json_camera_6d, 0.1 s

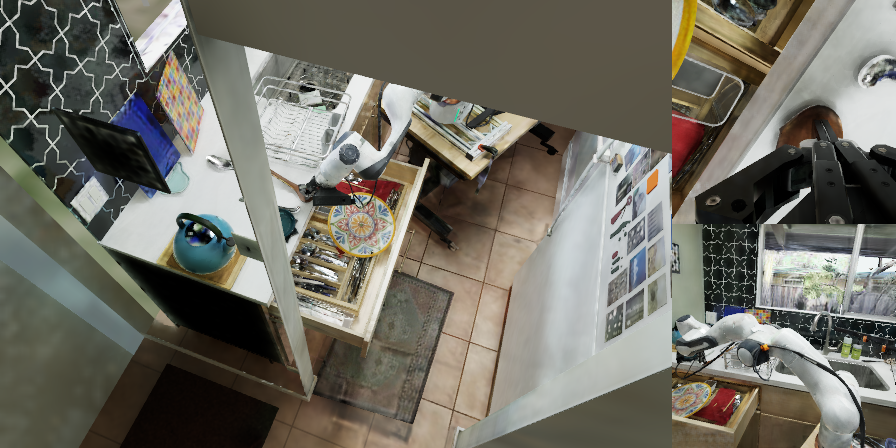R -107 -103 1727, -43 33 84, -89 2 -46, 0. Camera 1693, -1 -51 -86
{"arm": {"position": [-0.107, -0.103, 1.727], "rotation": [0.170, 0.945, -0.279, -0.885, 0.022, -0.465], "gripper": 0.000}}

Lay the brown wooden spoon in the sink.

{"arm": {"position": [-0.107, -0.101, 1.734], "rotation": [0.115, 0.944, -0.309, -0.893, -0.038, -0.448], "gripper": 0.000}}
